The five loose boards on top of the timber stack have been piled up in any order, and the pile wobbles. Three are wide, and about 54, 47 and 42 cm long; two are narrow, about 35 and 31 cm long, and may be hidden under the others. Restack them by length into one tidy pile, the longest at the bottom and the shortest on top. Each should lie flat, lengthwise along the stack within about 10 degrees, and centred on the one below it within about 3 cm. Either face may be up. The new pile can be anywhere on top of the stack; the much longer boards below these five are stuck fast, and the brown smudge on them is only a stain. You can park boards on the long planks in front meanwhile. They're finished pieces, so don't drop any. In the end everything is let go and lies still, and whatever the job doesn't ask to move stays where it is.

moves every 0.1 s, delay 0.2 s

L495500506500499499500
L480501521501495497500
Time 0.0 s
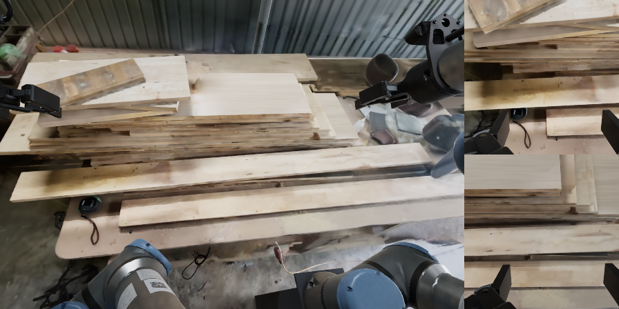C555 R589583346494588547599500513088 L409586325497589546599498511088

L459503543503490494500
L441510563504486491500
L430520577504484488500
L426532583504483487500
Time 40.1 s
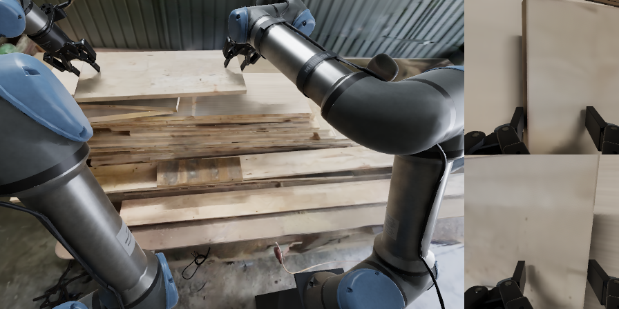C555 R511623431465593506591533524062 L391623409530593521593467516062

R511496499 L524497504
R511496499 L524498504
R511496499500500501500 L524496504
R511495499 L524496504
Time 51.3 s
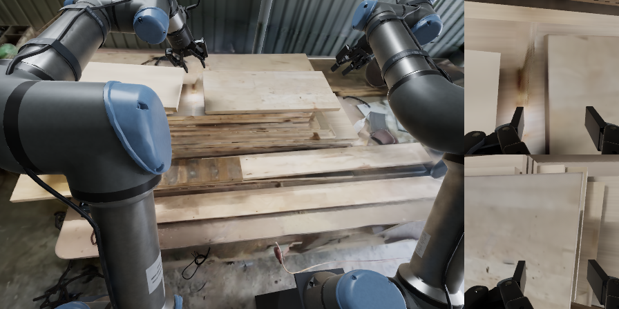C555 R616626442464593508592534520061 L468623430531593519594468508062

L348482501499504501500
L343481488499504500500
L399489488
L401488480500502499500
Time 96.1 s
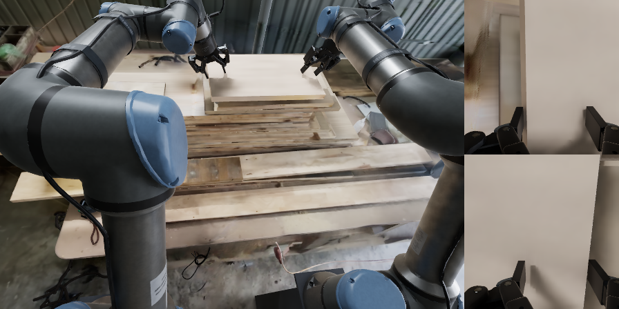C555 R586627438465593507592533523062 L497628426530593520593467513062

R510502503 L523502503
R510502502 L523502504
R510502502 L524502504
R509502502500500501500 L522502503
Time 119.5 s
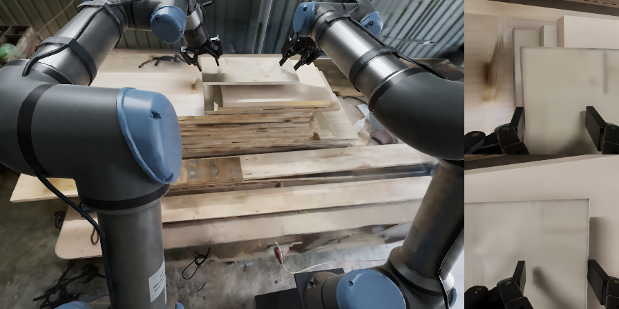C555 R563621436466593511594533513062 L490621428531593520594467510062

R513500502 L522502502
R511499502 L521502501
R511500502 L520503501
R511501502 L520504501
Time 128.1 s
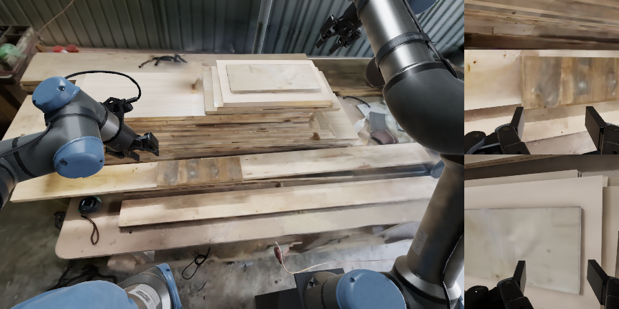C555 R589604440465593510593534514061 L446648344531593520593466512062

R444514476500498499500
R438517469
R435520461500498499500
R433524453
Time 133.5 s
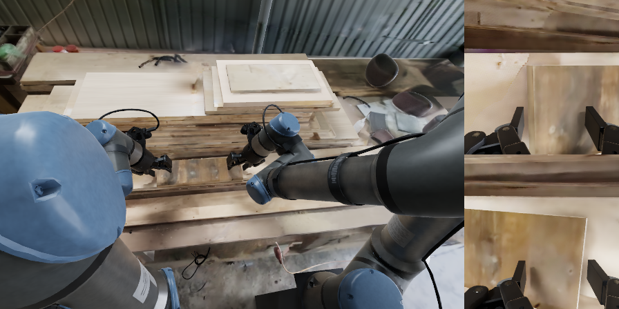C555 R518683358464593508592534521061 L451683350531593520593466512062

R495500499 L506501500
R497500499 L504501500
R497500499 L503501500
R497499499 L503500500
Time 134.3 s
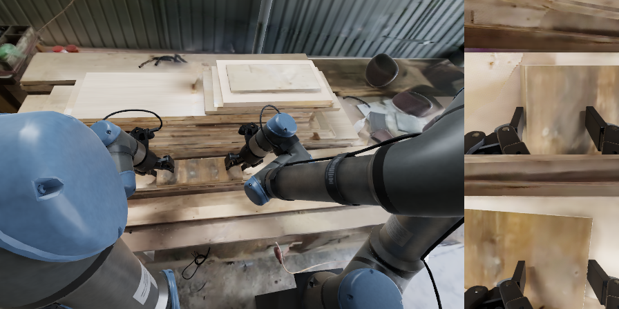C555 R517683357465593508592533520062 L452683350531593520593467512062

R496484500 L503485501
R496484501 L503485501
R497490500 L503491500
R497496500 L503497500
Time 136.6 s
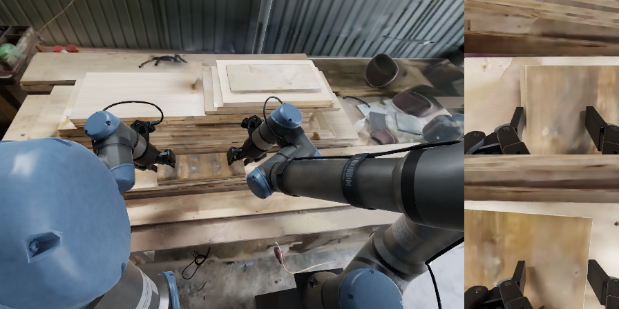C555 R519675359465593508592533520062 L455675351531593520593467512062

R505485506 L511486506
R505484506 L511485506
R505484505 L511486506
R505484505 L511485506
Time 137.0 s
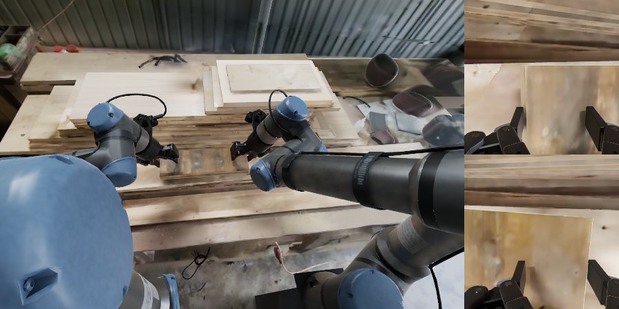C555 R522670361465593508592533520062 L457670354531593520593467512062

R502489503 L509490504
R502489504 L509490504
R503488504 L509489505
R505484506 L511485506
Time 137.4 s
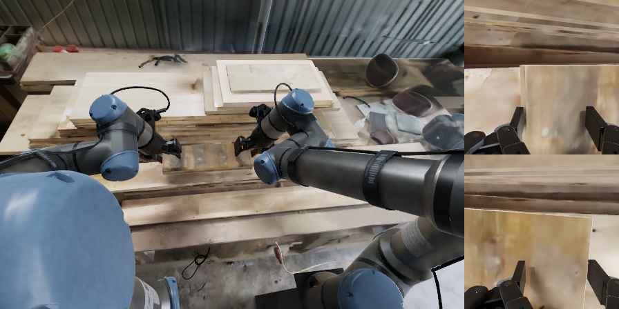C555 R524666363465593508592533520062 L459667355531593520593467512062

R505485505 L511486506
R505485506 L511486506
R505485506 L511486506
R505484506 L511485506
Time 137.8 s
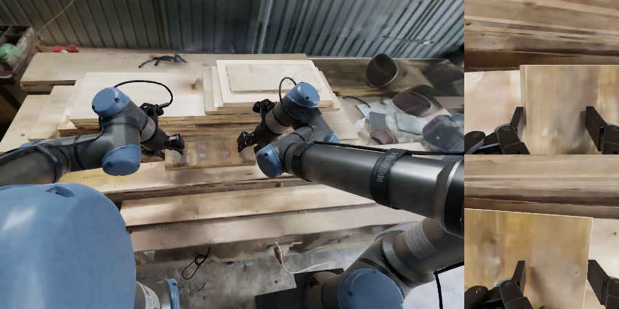C555 R527661365465593508592533520062 L462662357531593520593467512062

R505484505 L511485506
R502489503 L509490504
R502489503 L509490504
R503488504 L509489505
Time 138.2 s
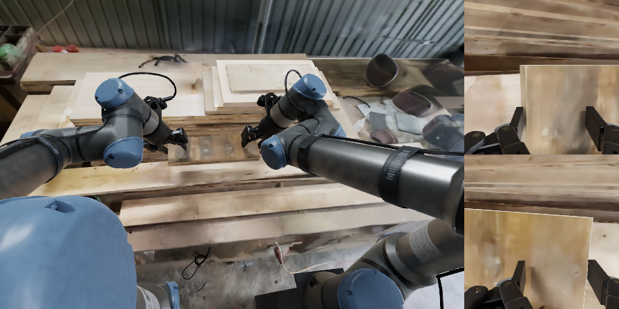C555 R529657367465593508592533520062 L465657359531593520593467512062

R505484506 L511485507
R505485506 L511485506
R505485505 L511485506
R505485505 L511485506
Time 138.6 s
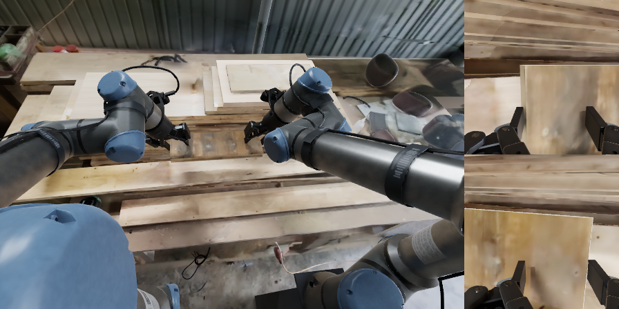C555 R532653369465593508592533520062 L467653361531593520593467512062

R505485505 L511485506
R505485506 L512486506
R502489504 L509490504
R503489504 L509490504
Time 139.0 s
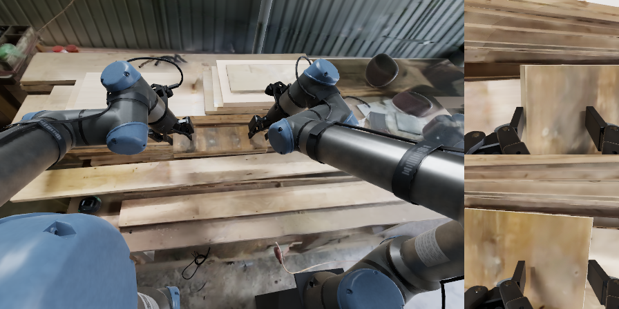C555 R534648371465593508592533520062 L470649363531593520593467512062

R503488503 L510489504
R506485505 L512485506
R505485505 L512486506
R505485505 L512486506
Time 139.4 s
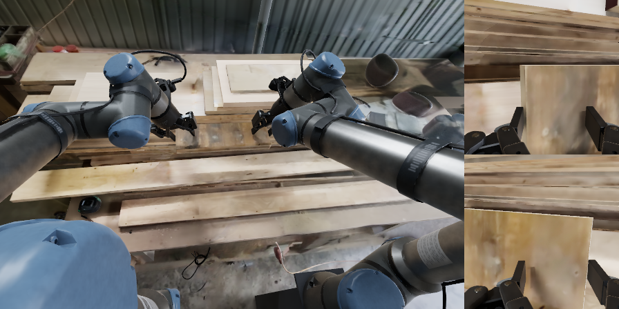C555 R537644373465593508592533520062 L473645365531593520593467512062

R505485505 L512487506
R504487504 L511489504
R504487505 L511489504
R504486505 L511488505
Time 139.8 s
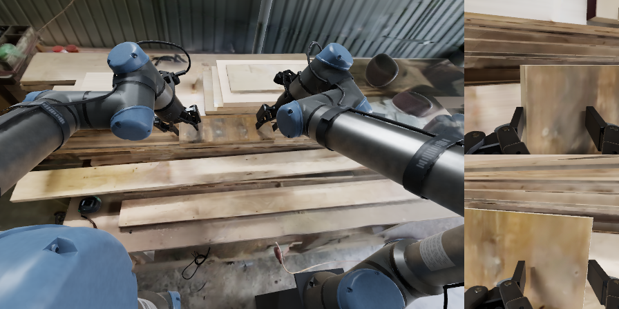C555 R540640375465593508592533520062 L476640367531593520593467512062

R505485506 L512486506
R506485505 L512486506
R506485505 L512486505
R506485505 L512486506
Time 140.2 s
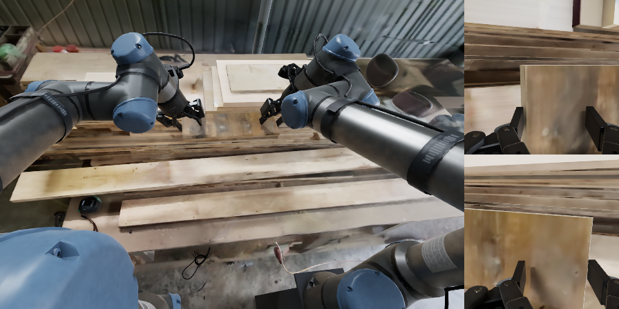C555 R542636377465593508592533520062 L478636369531593520593467512062

R504487504 L511489505
R504487504 L511489505
R504487504 L511488505
R505485505 L512486506
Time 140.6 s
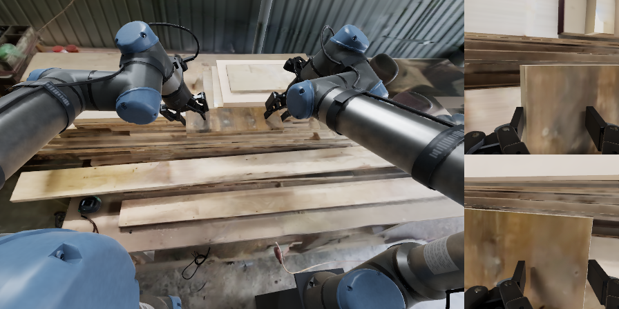C555 R545631379465593508592533520062 L481632371531593520593467512062

R506485505 L512486506
R506485505 L512486505
R505485506 L512486505
R504488505 L511489504
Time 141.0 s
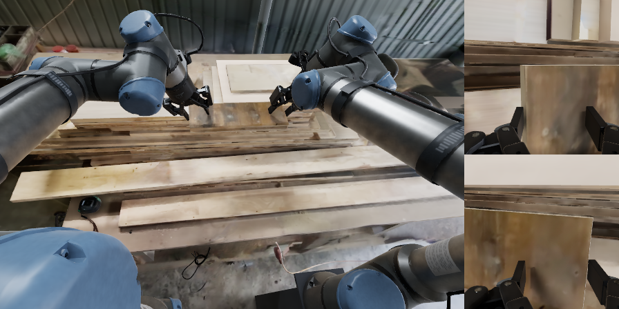C555 R548627381465593508592533520062 L484627373531593520593467512062

R504489506 L511490507
R505490507 L511490508
R505489510 L512489510
R503492507 L510492507
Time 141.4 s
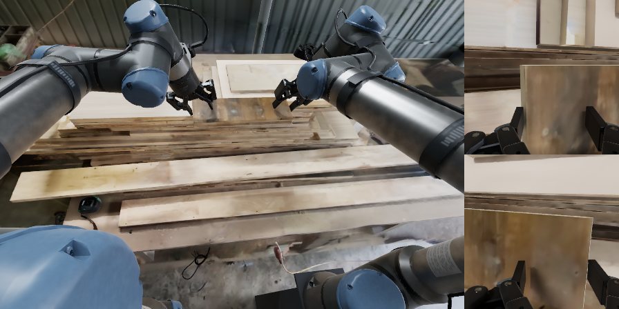C555 R551623383465593508592533520062 L486623375531593520593467512062

R503495508 L510495508
R503496510 L510496510
R505496514 L512495514
R505495514 L512495514
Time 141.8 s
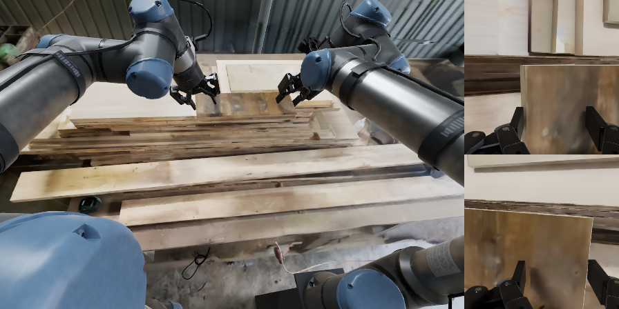C555 R553620386465593508592533520062 L489621378531593520593467512062

R505496513 L513496514
R505496513 L512496513
R504497511 L511497511
R504496511 L511496511
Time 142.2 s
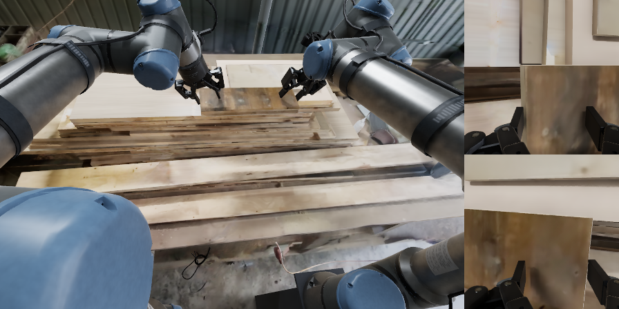C555 R556619392465593508592533520062 L492619384531593520593467512062

R504496512 L511496512
R505496514 L512495514
R505496514 L512496513
R505496513 L513496513
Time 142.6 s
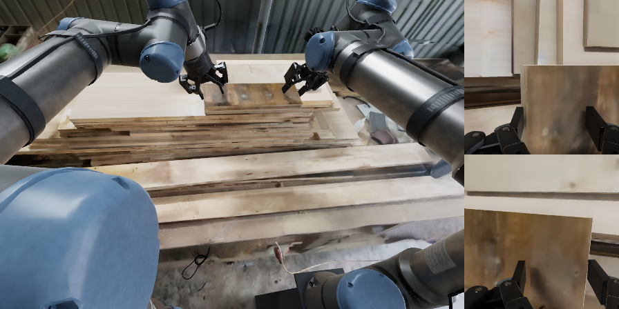C555 R559618396465593508592533520062 L494618389531593520593467512062

R505496514 L512496513
R503497511 L511497511
R503498511 L511498511
R504499511 L512499512
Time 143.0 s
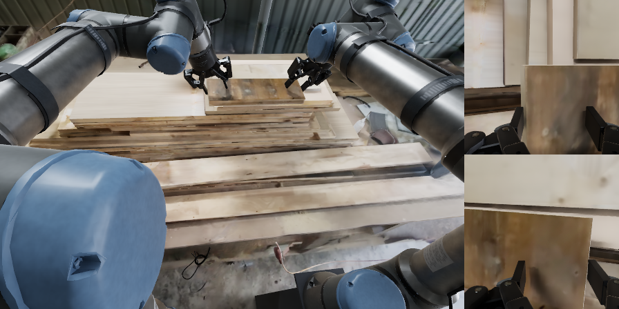C555 R561617401465593508592533520062 L497617393531593520593467512062

R505500514 L513499514
R505500514 L513499514
R505500514 L513500513
R505499514 L513499513
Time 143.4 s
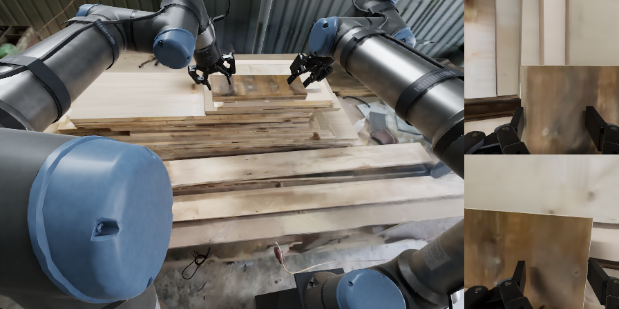C555 R564616406465593508592533520062 L500617398531593520593467512062

R505500514 L513500513
R505500514 L513499514
R503500509 L511500510
R502500509 L511499509
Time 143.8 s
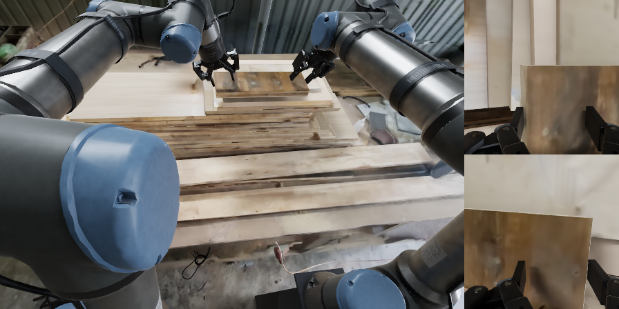C555 R567616411465593508592533520062 L503617403531593520593467512062

R503500510 L511500510
R505500515 L513500513
R505500514 L513500514
R505500514 L513499513
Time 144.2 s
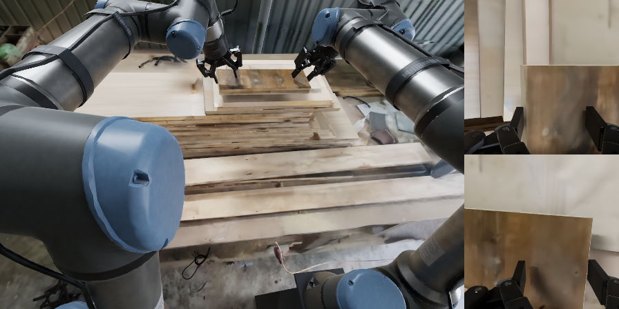C555 R569616415465593508592533520062 L505617408531593520593467512062

R505500514 L513499514
R505500514 L514500513
R505500514 L514500513
R502500509 L511500509
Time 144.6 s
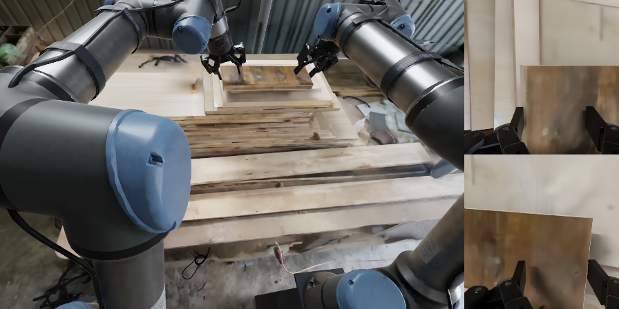C555 R572616420465593508592533520062 L508617413531593520593467512062

R502501510 L511501509
R503502510 L511502510
R505503514 L514503513
R504503513 L514503513
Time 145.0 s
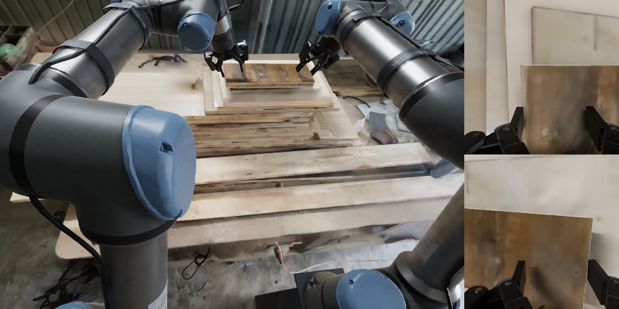C555 R575617424465593508592533520062 L511617417531593520593467512062

R504503514 L514503512
R504503512 L513503511
R504503512 L513503511
R504504512 L513503512
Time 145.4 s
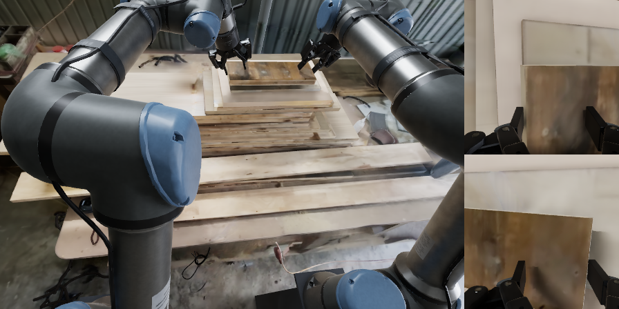C555 R578618429465593508592533520062 L513618422531593520593467513062

R504503514 L514503513
R505504514 L514503513
R505503514 L514503512
R504503512 L513503511
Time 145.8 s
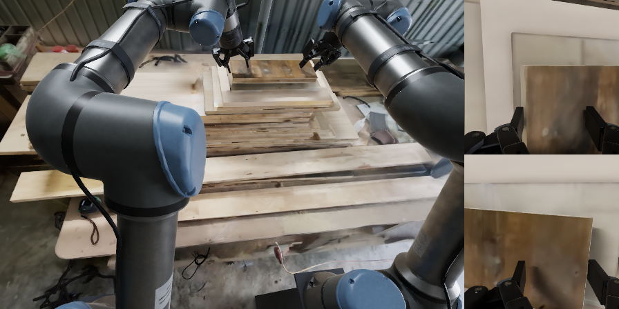C555 R580619434465593508592533520062 L516619427531593520593467513062

R501507507 L510507506
R498510503 L507510502
R497511500 L505511499
R497509500 L505508499
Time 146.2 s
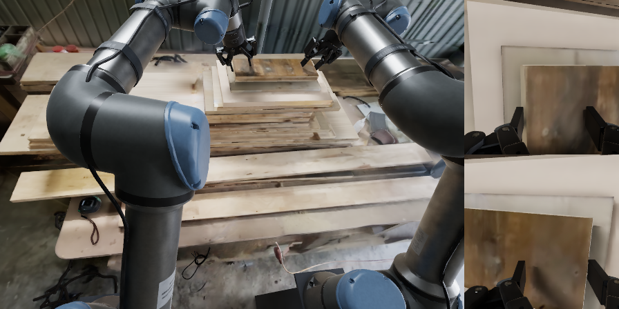C555 R582621437465593508592533520062 L518622430531593520593467513062

R498507499 L504506499
R498505500 L504504499
R501504500 L501503499
R504503500 L498503500
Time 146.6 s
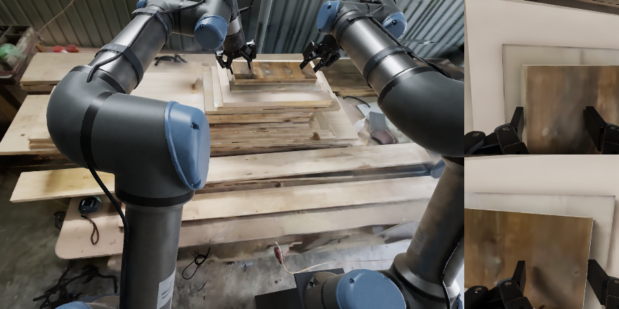C555 R582623437465593508592533521062 L518624430531593520593467513062

R507499500 L495499499
R508496501 L492493500
R507490501 L493487499
R506488501 L495485499
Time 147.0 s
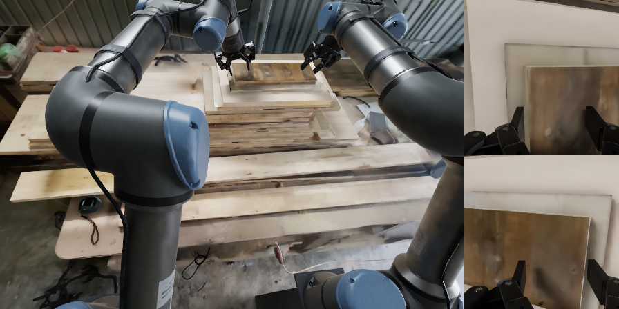C555 R584623437464593508592534521061 L517624430531593520593466512062

R505485500 L496482499
R505485501 L496483499
R503490500 L497488500
R503490500 L498487500
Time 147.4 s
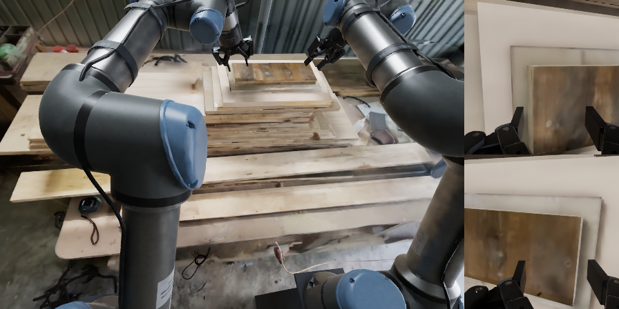C555 R586618438464593508592534521061 L515619429531593520593466512062

R502489500 L499486500
R503484501 L498483499
R503484501 L498483499
R503485500 L498482500
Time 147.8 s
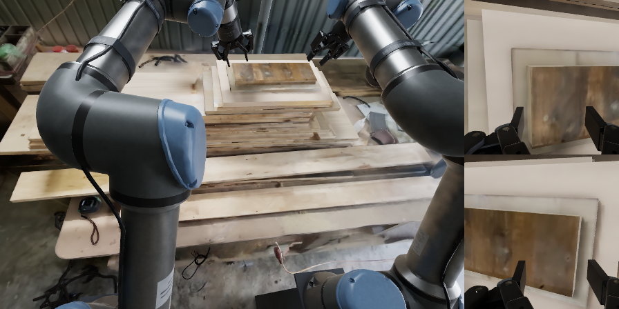C555 R586613438464593508592534521061 L514614429531593520593466512062

R502485500 L498481500
R502485500 L498483500
R502488500 L499488500
R502494500 L500493500
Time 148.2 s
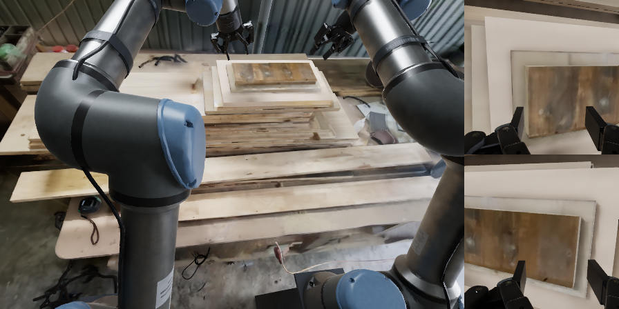C555 R587607438464593508592534521061 L514607429531593520593466512062

hold
hold
hold
hold
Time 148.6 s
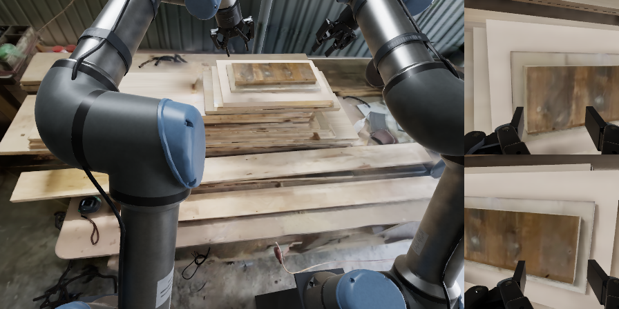C555 R587605438464593508592534521061 L513605429531593520593466512062

hold
hold
hold
hold
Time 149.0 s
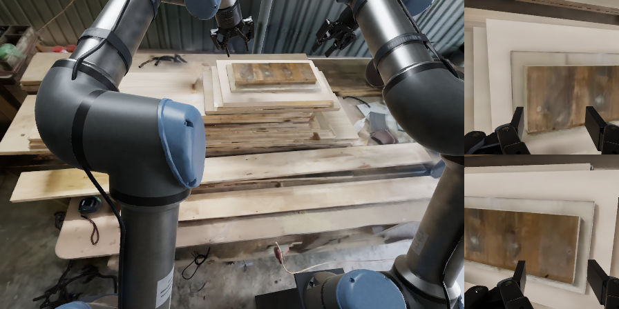C555 R587605438464593508592534521061 L513606429531593520593466512062

hold
hold
hold
hold
